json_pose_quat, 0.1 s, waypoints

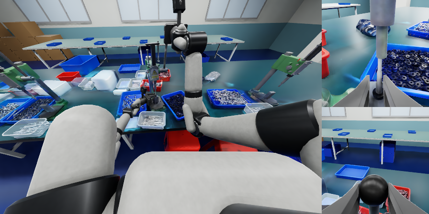R 648 26 515, 95 32 4, 32 -95 0, 30. L 636 117 120, 63 -78 -3, -78 -63 1, 14. Base. Camera 65 58 574, 69 1 -72, 1 -100 -1
{"right": {"position": [0.648, 0.026, 0.515], "rotation": [0.120, -0.683, -0.112, -0.712], "gripper": 0.030}, "left": {"position": [0.636, 0.117, 0.120], "rotation": [0.303, 0.648, -0.304, 0.629], "gripper": 0.014}, "base": [0.000, 0.000, 0.000]}

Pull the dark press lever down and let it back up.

{"right": {"position": [0.670, 0.034, 0.519], "rotation": [0.113, -0.719, -0.118, -0.675], "gripper": 0.027}, "left": {"position": [0.635, 0.117, 0.120], "rotation": [0.304, 0.649, -0.303, 0.628]}, "base": [-0.001, 0.000, -0.001]}
